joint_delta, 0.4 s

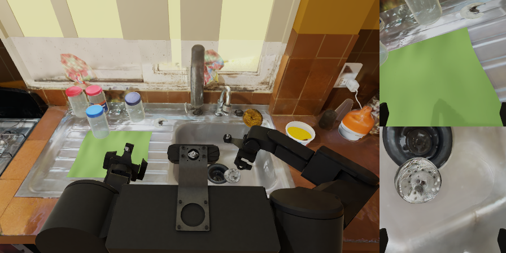R joints -49 46 62 -98 -52 21 78, 434 -213 144, 22 7 -97, 90 -39 17, 97. L joints -10 -14 -1 130 -2 -4 -52, 369 237 216, 92 3 -38, -9 -95 -29, 99. Camera -185 6 907, 72 1 -69, 1 -100 1

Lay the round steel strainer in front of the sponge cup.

R447457583586461611505496
